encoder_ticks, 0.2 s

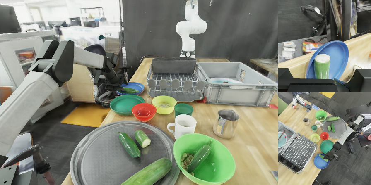R joints 46 154 130 -28 -2 -94, 485 447 52, 40 47 -79, 50 61 62, 50. Camera 242 -279 405, 37 81 -46, 90 -43 -5
2570,3800,3524,1732,2022,982,50

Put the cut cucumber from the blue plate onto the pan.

2572,3854,3605,1690,2023,984,50
